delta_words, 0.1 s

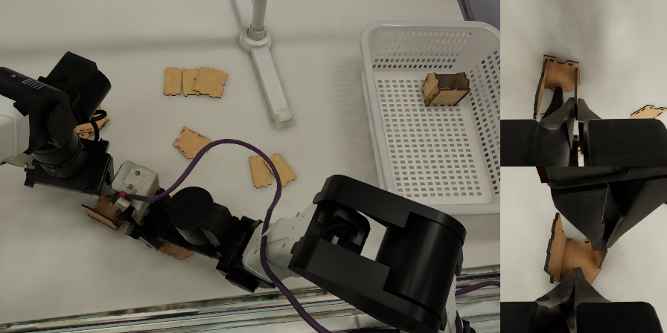R -144 698 190, -89 31 33, 35 0 94, 0. L -167 667 221, -4 100 0, 18 1 98, 2. Camera 719, 8 93 37, 100 -9 0

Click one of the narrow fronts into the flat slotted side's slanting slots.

R left 6 up 15 away 3 tipaway 1 tipleft 3 L right 1 up 3 away 2 close 2
